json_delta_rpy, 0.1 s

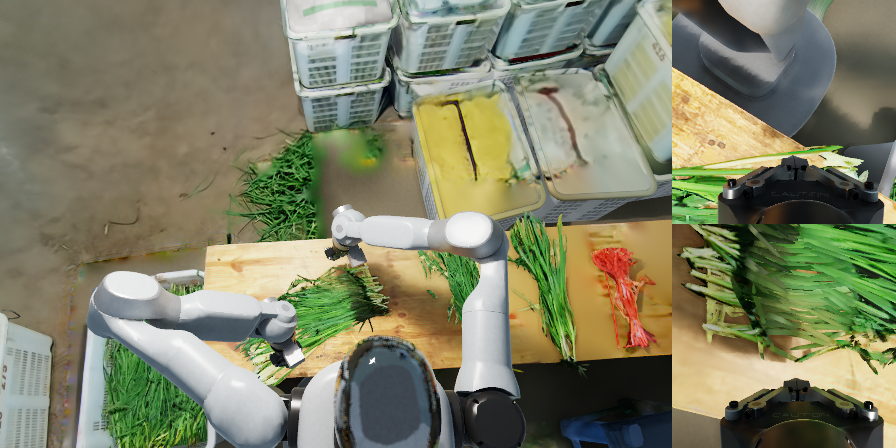R 466 94 54, 2 19 -98, -41 90 16, 0. L 125 218 63, -28 0 -96, -54 82 16, 0. Camera 22 51 1371, 40 3 -92, 2 -100 -2

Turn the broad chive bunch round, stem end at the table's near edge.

{"right": {"position": {"x": -2.3, "y": -0.1, "z": -8.4}, "rotation": {"roll": -0.1, "pitch": 0.5, "yaw": -0.7}}, "left": {"position": {"x": -5.2, "y": 0.2, "z": -5.7}, "rotation": {"roll": -0.4, "pitch": 0.1, "yaw": -0.5}}}
